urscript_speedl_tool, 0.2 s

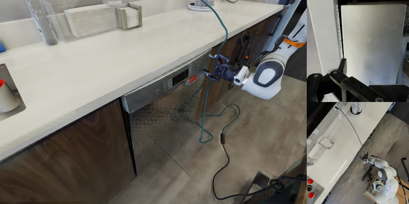R 284 392 733, -77 -11 62, -9 99 6, 88. Camera 296, 0 68 73, 100 -1 0

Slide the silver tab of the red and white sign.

speedl(in_tool([-0.056, -0.005, 0.026, 0.00, 0.00, 0.00]), a=5)
rq_move(0)
